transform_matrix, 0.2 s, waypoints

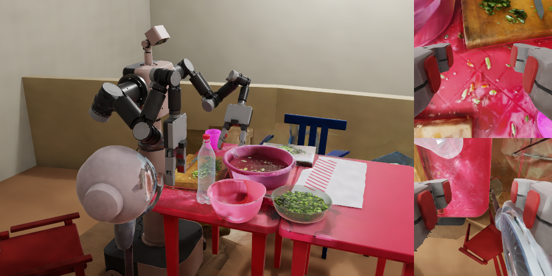R 337 -424 143, -1 0 -100, 1 -100 0, 106. L 397 156 58, -4 -62 -78, -100 9 -2, 105. Camera 957 -1736 844, -32 88 -34, 94 35 0
right matrix: 1.000 0.007 -0.008 0.337 0.007 -1.000 -0.004 -0.424 -0.008 0.004 -1.000 0.143; gripper: 0.106
left matrix: -0.085 -0.996 -0.038 0.397 -0.777 0.091 -0.623 0.156 0.624 -0.023 -0.781 0.058; gripper: 0.105

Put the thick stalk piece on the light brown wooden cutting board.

right matrix: 1.000 0.006 -0.010 0.337 0.006 -1.000 -0.005 -0.424 -0.010 0.005 -1.000 0.143
left matrix: -0.048 -0.998 -0.039 0.396 -0.672 0.062 -0.738 0.159 0.739 -0.009 -0.673 0.056; gripper: 0.106
